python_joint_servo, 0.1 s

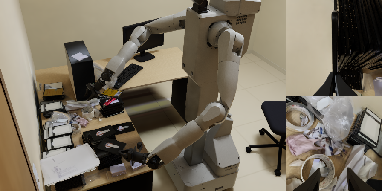R joints -60 -41 90 69 -65 -24 -19, 790 -248 168, 75 1 -66, 36 -85 39, 38. L joints 29 38 -51 -45 -56 -33 -41, 711 312 123, 75 -66 -3, -2 2 -100, 3. Torso joints -169. Base. Head 0 50. Camera 1001 1488 1349, -28 -77 -56, -94 34 0
right.servo_j([-1.054, -0.709, 1.565, 1.210, -1.134, -0.415, -0.339])
right.gripper.move(0.038)
left.servo_j([0.514, 0.665, -0.890, -0.784, -0.972, -0.580, -0.711])
left.gripper.move(0.003)
torso.move(-0.169)
base.move(0.000, 0.000, 0.000)
head.move(0.000, 0.881)

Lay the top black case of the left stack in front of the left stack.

right.gripper.move(0.039)
left.servo_j([0.506, 0.684, -0.886, -0.810, -0.966, -0.579, -0.696])
left.gripper.move(0.000)
head.move(0.000, 0.882)
